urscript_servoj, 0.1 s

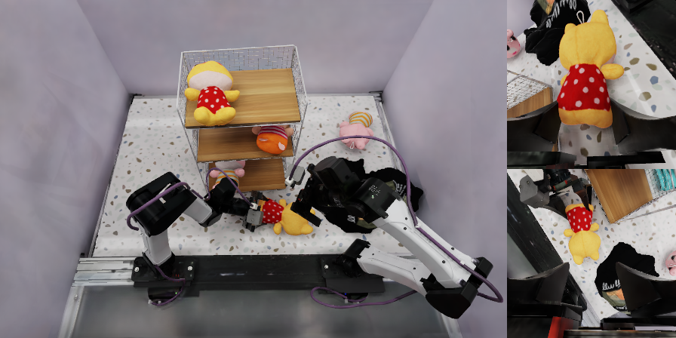R joints 43 53 59 -59 -6 -22, 155 -150 210, 35 48 -80, 89 -43 14, 88. L joints -45 106 27 49 46 47, 186 -34 34, -9 -94 -34, -89 23 -39, 77. Camera -150 6 980, 47 0 -88, -1 -100 -1
servoj([0.7523, 0.9319, 1.0299, -1.0352, -0.1005, -0.3765]) # right
rq_move(2) # right
servoj([-0.7896, 1.8514, 0.4743, 0.8588, 0.8042, 0.8215]) # left
rq_move(33) # left

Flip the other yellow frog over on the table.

rq_move(0) # right
servoj([-0.8019, 1.8621, 0.5012, 0.8577, 0.7787, 0.8003]) # left
rq_move(151) # left
